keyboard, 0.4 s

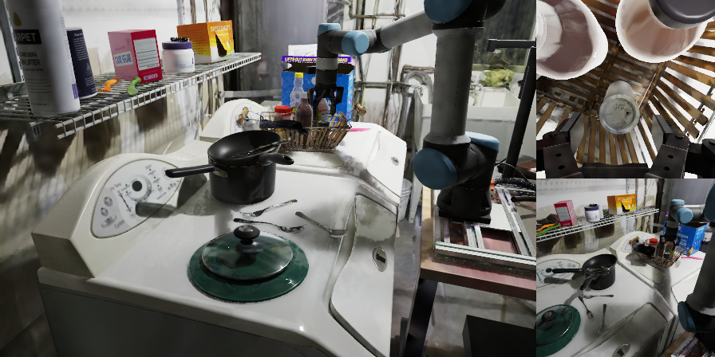R 206 336 1448, 0 100 1, 94 0 34, 58. Camera 467, 0 38 92, 100 0 0

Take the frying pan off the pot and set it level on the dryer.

> a38 r77 s60 i12 q4 l1
